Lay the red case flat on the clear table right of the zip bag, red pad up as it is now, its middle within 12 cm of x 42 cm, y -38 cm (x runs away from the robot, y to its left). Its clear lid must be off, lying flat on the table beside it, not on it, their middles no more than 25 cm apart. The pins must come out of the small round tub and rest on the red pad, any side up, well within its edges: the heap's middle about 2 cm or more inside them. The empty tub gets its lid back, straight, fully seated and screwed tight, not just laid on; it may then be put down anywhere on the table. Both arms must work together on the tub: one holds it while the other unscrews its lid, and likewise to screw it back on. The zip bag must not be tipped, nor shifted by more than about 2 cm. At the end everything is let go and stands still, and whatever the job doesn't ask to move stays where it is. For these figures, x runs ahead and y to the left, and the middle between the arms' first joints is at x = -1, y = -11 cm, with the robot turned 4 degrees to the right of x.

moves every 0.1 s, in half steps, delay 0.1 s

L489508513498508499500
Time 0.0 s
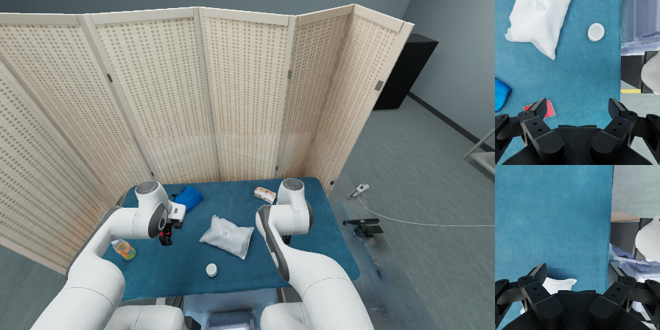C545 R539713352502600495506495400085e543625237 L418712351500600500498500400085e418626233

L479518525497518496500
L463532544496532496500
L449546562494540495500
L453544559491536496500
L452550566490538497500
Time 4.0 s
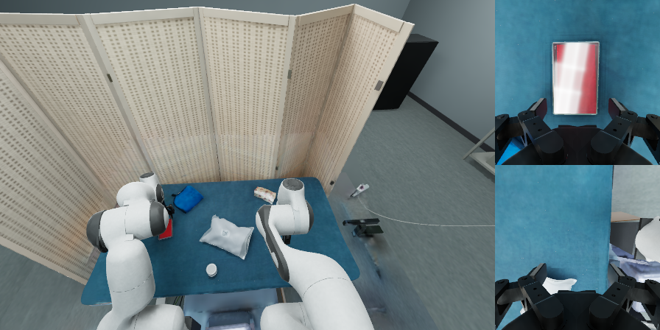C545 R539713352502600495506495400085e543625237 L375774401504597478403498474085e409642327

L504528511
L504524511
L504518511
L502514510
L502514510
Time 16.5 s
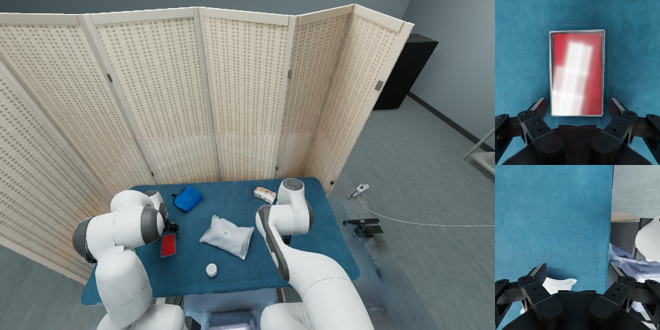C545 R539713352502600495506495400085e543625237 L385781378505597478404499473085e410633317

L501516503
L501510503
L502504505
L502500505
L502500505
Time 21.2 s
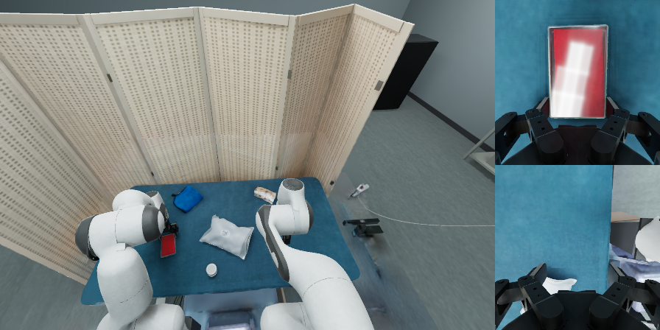C545 R539713352502600495506495400085e543625237 L386782378507597478404500472073e410633317

L503370499
L514364498501496503490
L527368495500492504490
L537378494499488506490
L557398493499484506490
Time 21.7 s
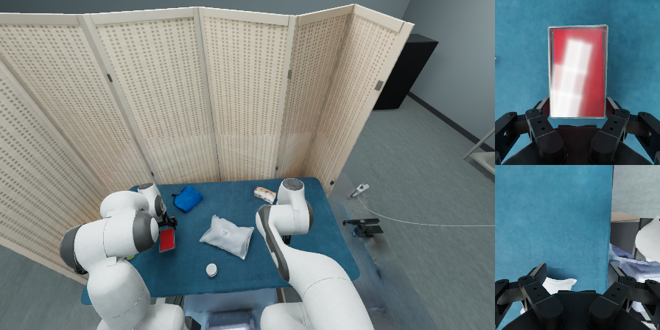C545 R539713352502600495506495400085e543625237 L389765380510597478405503470073e411627308

L573414492501480507490
L583426490500478509490
L592438485499476506490
L595446484499474506490
L597450485500472504490
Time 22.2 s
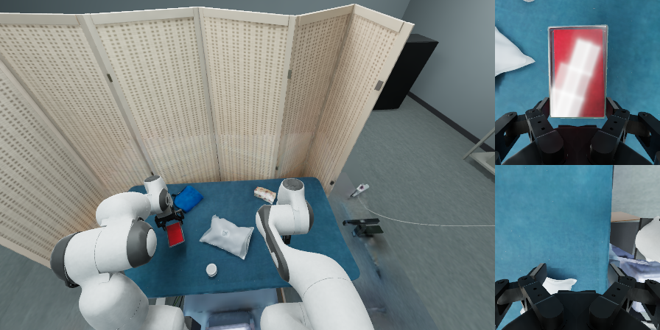C545 R539713352502600495506495400085e543625237 L402754381510597479409501459073e414623299

L600456487501472503490
L603460486502470501490
L605464487502470501490
L605468487502470501490
L604472489502470501490
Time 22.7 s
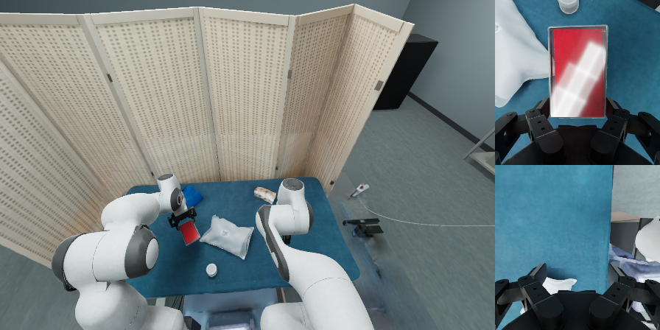C545 R539713352502600495506495400085e543625237 L420750381512597480417499445073e417622295

L603474491502468501490
R506508505499500502500 L602476492504468502490
R514516512500500504500 L601478494505468503490
R520524519499500506500 L599478493506470501490
R531540528500498509500 L599478493504470500490
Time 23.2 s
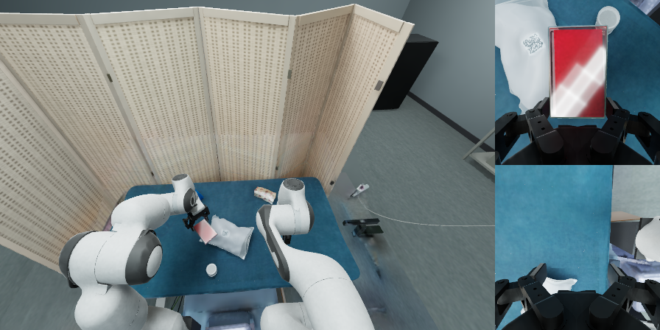C545 R539713352502600496505496400085e544625238 L439750381515597481427498431073e420621294

R538552536499496511500 L599478493504468500490
R544562542498496513500 L598480495504468502490
R547566545498498513500 L600480496504468502490
R549566546498498513500 L601482499504470502490
R546564547498498513500 L602484501504470502490
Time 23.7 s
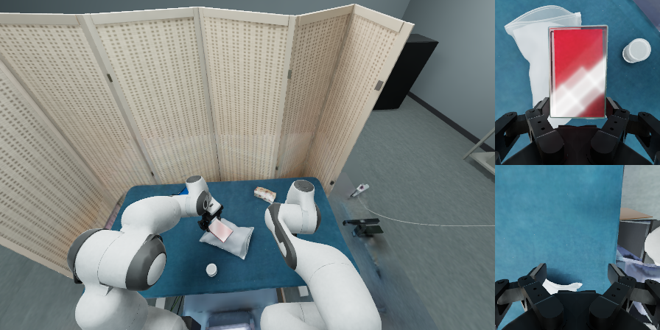C545 R546720358496600497506497400085e545622244 L458749380518597485441498420073e424621294

R544562546499498515500 L603486504504470502490
R543560548499498515500 L604488507503468499490
R544556551499498515500 L606490510503468499490
R545556553497496514500 L607490513503468499490
R547556554497496514500 L608490516502470501490
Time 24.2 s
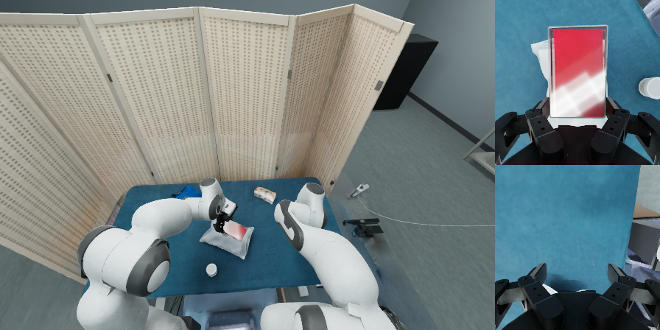C545 R554731364487599497507498400085e547619258 L477748379520597490457499410073e428622294

R549558555498498513500 L610490516500470500490
R549560555500498513500 L612490517501470498490
R547562554500498513500 L612492517503470499490
R547562554498496513500 L610494516503470499490
R545564553499496511500 L610496516502470501490
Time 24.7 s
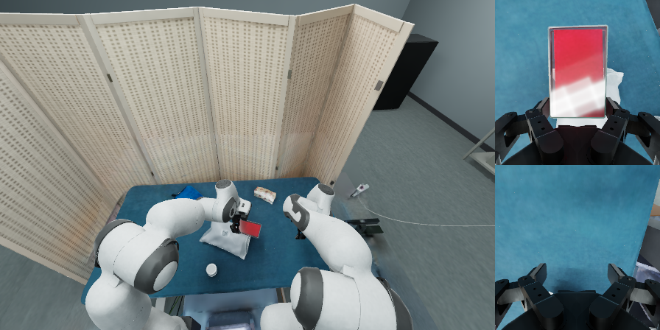C545 R560739370479598497507499400085e548618272 L494748379522597492472499404073e432624298

R544566555499496511500 L608500516502470501490
R541568556499498511500 L607502517504472502490
R539572553499498511500 L605510518503472504490
R537574552500498509500 L604514520503474504490
R536576549500496509500 L604518520504474504490
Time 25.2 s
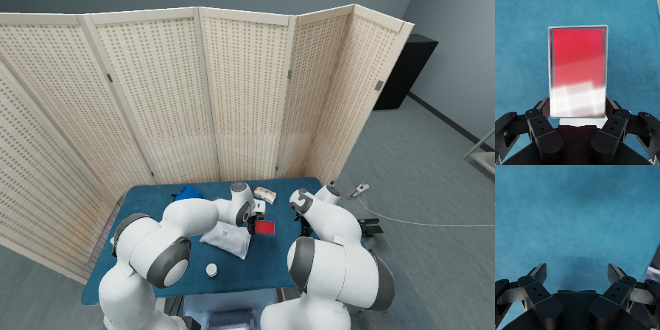C545 R567750377470595497508499400085e549620290 L515751379524597495492497400073e440628303

R526580542501496507500 L598530522505476503490
R516582535501498507500 L592542521505476503490
R507584530 L586550520505478503490
R500572522 L567564522504482504490
R495558520 L551574523505488503490
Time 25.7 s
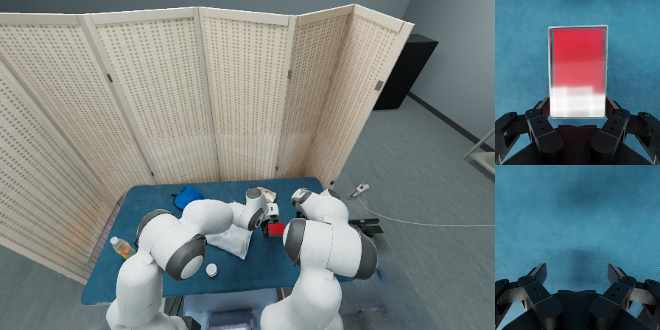C545 R568762381466594496508499400085e549624303 L530761379524597498506497400073e448636310

R494544517 L538578523507492504490
R490538515 L524576523507494504490
R488540514 L518570522507496504490
R488542512 L517554520507498504490
R487548509 L517538520507498504490
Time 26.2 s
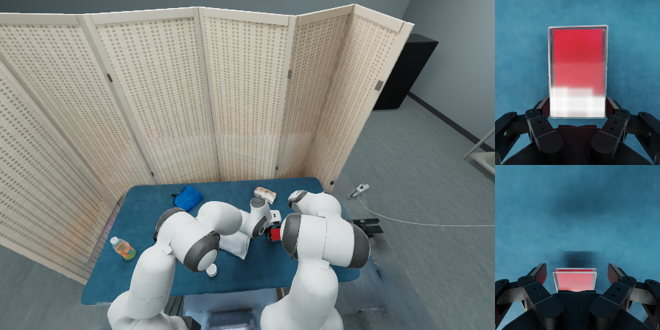C545 R565768382466594496508499400085e548627309 L532778380523597498509496401073e455644317

R488548507 L517522520508500502490
R488548505 L518510518508500502490
R489544504 L518502518508500502490
R491542505 L516500517508500502490
R491540505 L516504517508500502490
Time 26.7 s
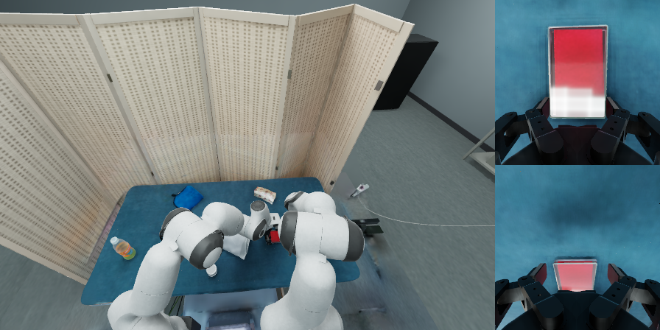C545 R562773382466594496509499400085e548628312 L533783380523597499510496401073e457648319

R492538503 L516510517508500502490
R492534503 L517518515508500502490
R495532502 L517526515508500502490
R498526504 L515528514507500504490
R500522504 L515534514507500504490
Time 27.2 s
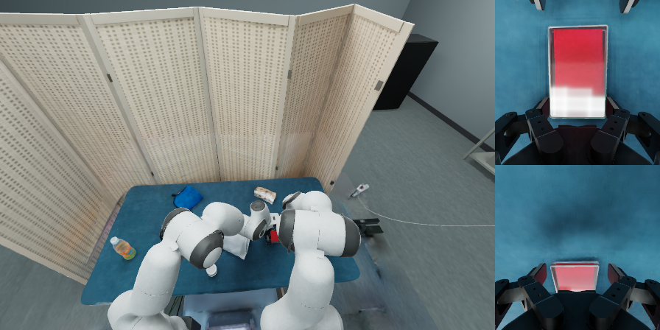C545 R560777382466594496509499400085e547630315 L533783380523597499510497401073e457648319

R501520503 L515540514507502504490
R500518504 L515546514507502504490
R500518504 L515552514505502503490
R501518503 L515554514505502503490
R503518504 L515554514505502503490
R503518504 L515554514505502503490
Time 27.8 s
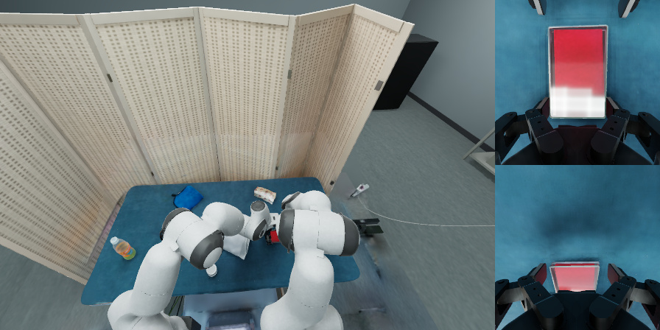C545 R560778383466594496509499400085e547631316 L533783380523597499510497401073e457648319

R504516502 L515554514505502503490
R502512501 L515554514505502503490
R502506501 L515554514505502503490
R503500504 L515554514505502503490
R502496505 L515554514505502503490
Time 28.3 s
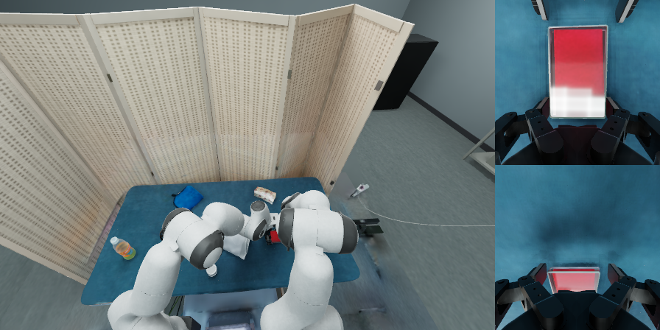C545 R560781382466594496509500400085e547632317 L533783380523597499510497401073e457648319

R499494506 L515554514505502503490
R499494506 L515554514505502503490
R498496504 L515554514505502503490
L515554514505502503490
L515554514505502503490
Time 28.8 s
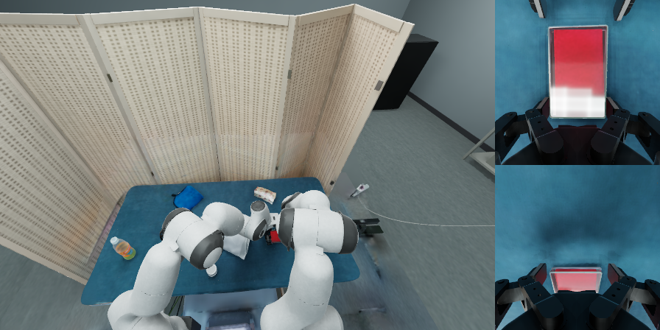C545 R560780383467594497509500400085e547632318 L533783380523597499510497401073e457648319

L515554514505502503490
L515554514505502503490
L515554514505502503490
L515554514505502503490
L515554514505502503490
L515554514505502503490
L515554514505502503490
L515554514505502503490
L515554514505502503490
L515554514505502503490
R487500498 L515554514505502503490
R479502498 L515554514505502503490
R472504497500502500500 L515554514505502503490
R472506497 L515554514505502503490
R476508495498504499500 L515554514505502503490
R479508494499506497500 L515554514505502503490
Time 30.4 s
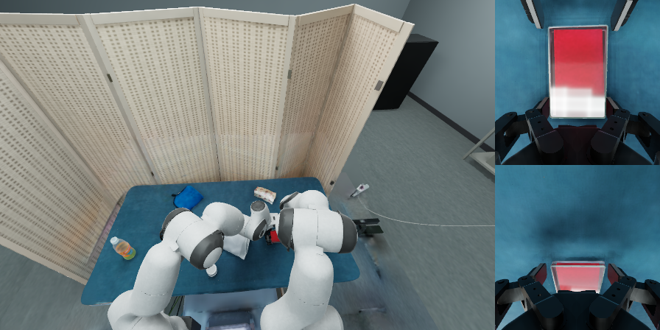C545 R557780383465594497510500400085e547632318 L533783380523597499510497401073e457648319

R480508495499506497500 L515554514505502503490
R480510495500506496500 L515554514505502503490
R487508496499506493500 L515554514505502503490
R494508495499504493500 L515554514505502503490
R498506495499504493500 L515554514505502503490
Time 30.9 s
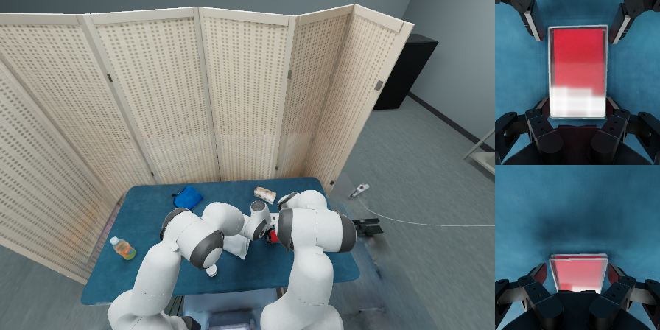C545 R553781383463593497508500400085e546632318 L533783380523597499510497401073e457648319

R502506496501504494500 L515554514505502503490
R502506496501504494500 L515554514505502503490
R503506495501504494500 L515554514505502503490
R500506496500502496500 L515554514505502503490
R499502497 L515554514505502503490
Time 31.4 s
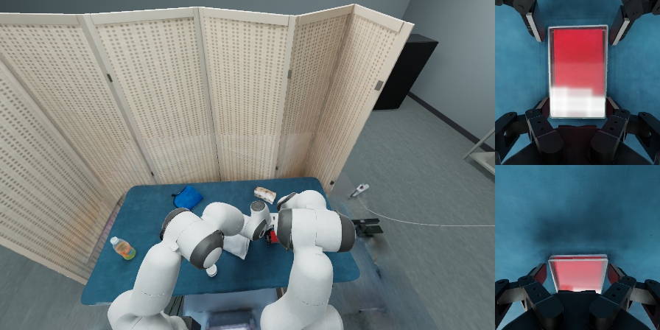C545 R553782383465594498507500400085e546632318 L533783380523597499510497401073e457648319

L515554514505502503490
L515554514505502503490
L515554514505502503490
L515554514505502503490
L515554514505502503490
L515554514505502503490
R503498499500500500460 L515554514505502503490
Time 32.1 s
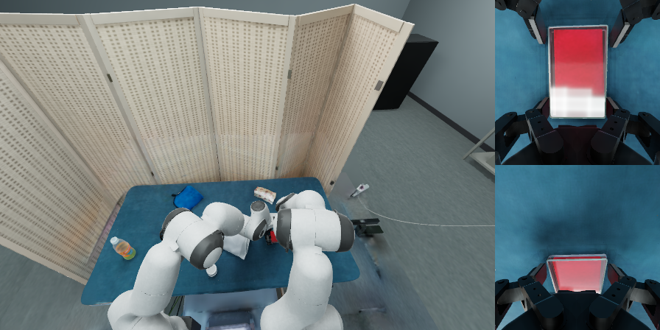C545 R553782383466594498507500400085e545632318 L533783380523597499510497401073e457648319

R500498500500500500460 L515554514505502503490
R500498500500500500460 L515554514505502503490
R498500499500500500460 L515556514505500503490e526542520
R499500497500500500460 L515556514505500503490e526542520
R498500499500500500460 L515554514505500503490
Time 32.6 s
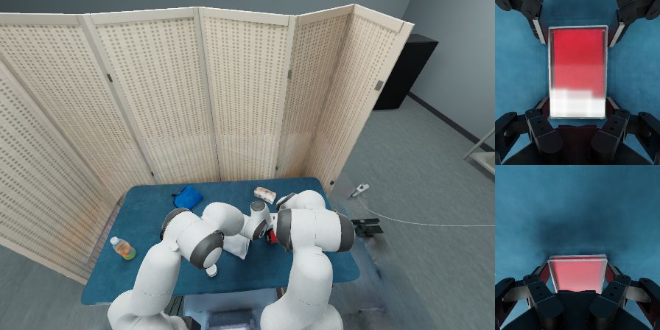C545 R553782383466594498507500400076e545632318 L533783380523597499510497401073e457648319

L515554514505500503490
L515554514505500503490
L515554514505500503490
L515554514505500503490
R498494499 L515554514505500503490
R496486498 L515554514505500503490
R496480498 L515554514505500503490
R496474498 L515554514505502503490
R496468498 L515554514505502503490
R495462497 L515554514505502503490
R495462497 L515554514505502503490
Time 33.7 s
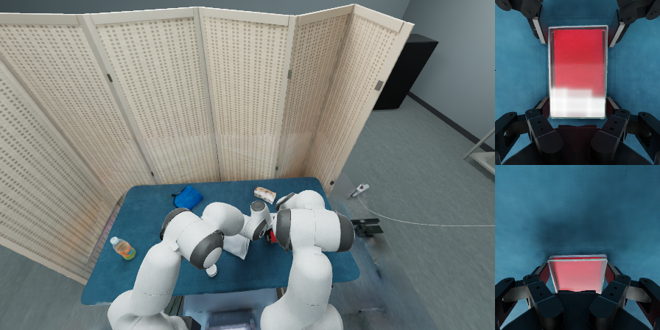C545 R553782383466594498507500400076e545631318 L533783380523597499510497401073e457648319

R495464497 L515554514505502503490
R495466497 L515554514505502503490
R494468495 L513554511505502503490
R492472494 L511556510505502503490
R491478491 L511556510504502504490
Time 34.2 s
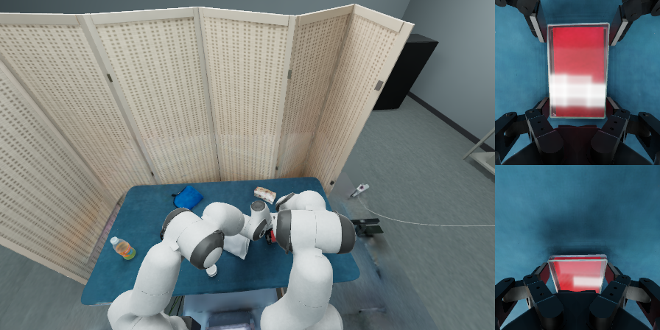C545 R554779384468595499507501400076e545630316 L534783381524597500510498401073e457648319

R491486491 L510558507
R491494491 L508558506
R493502492 L508560506e527542518
R495508493 L508560506
R495510493 L508560506
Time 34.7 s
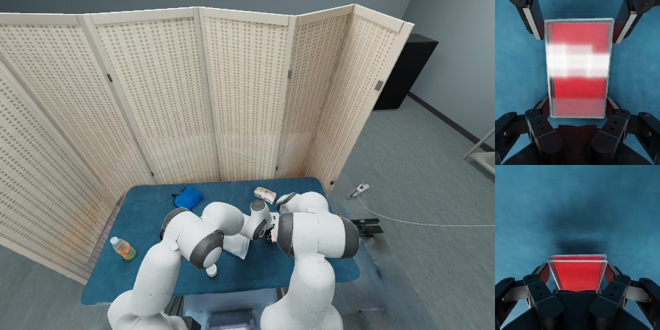C545 R553776384467594500506502400076e545628313 L534782381524597500509498400073e457648319

R495510493 L510560507
R495520493 L508560506
R495528493 L510560507
R496536494 L510560507
R496544494 L510560507
R496544494 L510560507
R496552494 L510560507
R496558494 L510560507
R496562494 L510560507
R496562496 L510560507
R496562496 L510560507
R496554496 L510560507
R496548496 L510560507
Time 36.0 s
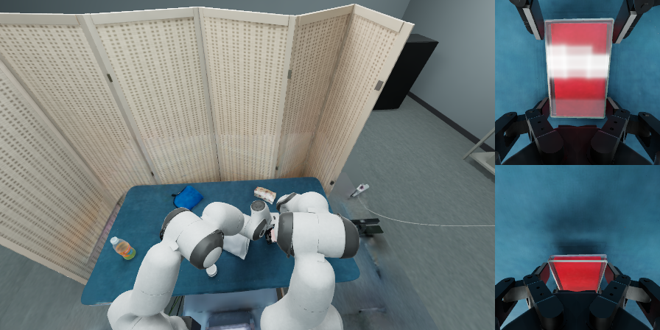C545 R553776383466594500506502400076e545628313 L534782381524597500508498400073e457648319

R496546496496498500514 L510560507
R496546496496498500509 L510560507
R496546496496498500509 L510560507
R499546497 L508560506
R510542507 L506554505
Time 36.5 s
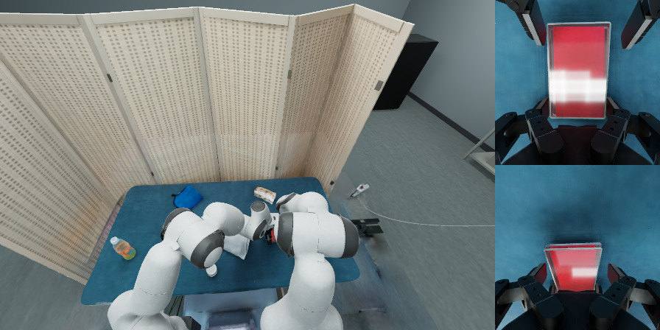C545 R551777381465594497506499400085e545629313 L534783382524597501509499400073e457649320

R513540513 L506554505e523536516
R518538513 L506554505
R516536512 L506554505
R513530506 L506554505
R509520504 L506554505
